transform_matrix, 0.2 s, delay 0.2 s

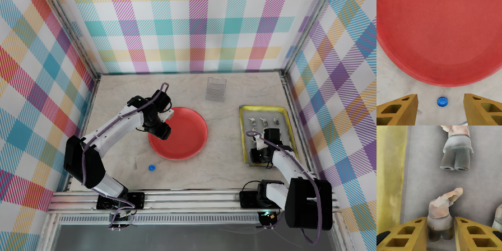R 198 -312 20, 33 3 -94, 9 -100 -1, 23. L 258 135 156, 14 -8 -99, -50 -86 0, 43. Camera -168 -3 946, 50 2 -86, -1 -100 -2
right matrix: 0.941 0.091 0.326 0.198 0.084 -0.996 0.035 -0.312 0.328 -0.005 -0.945 0.020; gripper: 0.023
left matrix: 0.853 -0.504 0.137 0.258 -0.497 -0.864 -0.085 0.135 0.161 0.004 -0.987 0.156; gripper: 0.043

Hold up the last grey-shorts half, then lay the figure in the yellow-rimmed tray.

right matrix: 0.941 0.091 0.327 0.198 0.081 -0.996 0.042 -0.311 0.330 -0.013 -0.944 0.021; gripper: 0.042
left matrix: 0.854 -0.502 0.136 0.258 -0.495 -0.865 -0.086 0.135 0.161 0.006 -0.987 0.156; gripper: 0.044
